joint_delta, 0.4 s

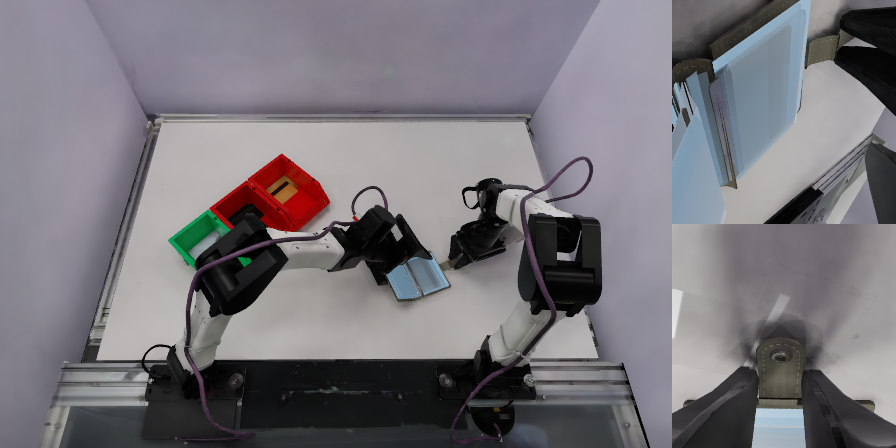R joints -4 102 60 -49 -1 65, 280 -286 18, -1 2 -100, -93 -36 0, 20. L joints -55 121 74 4 12 -83, 254 -170 45, 24 -71 -67, 28 -61 74, 86. Camera -166 12 948, 51 0 -86, 0 -100 0

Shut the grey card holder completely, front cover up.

R498507502503499498488 L505406447471491520499
